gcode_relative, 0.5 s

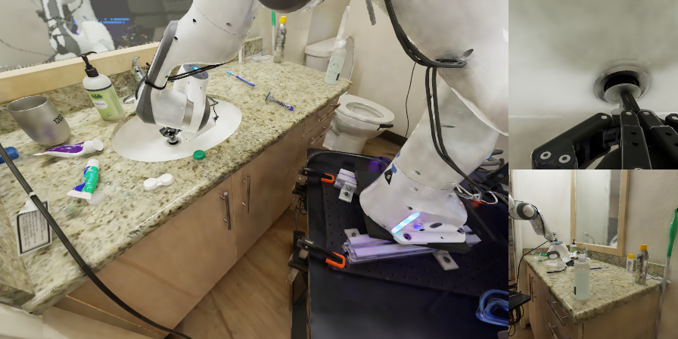R 710 -256 -129, 50 -18 -85, 42 91 5, 0. Camera 301 341 369, 9 -69 -71, -99 -17 4

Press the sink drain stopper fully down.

G91 G1 X0.1 Y-0.7 Z-1.7 A0.0 B0.0 C0.0 S0.1
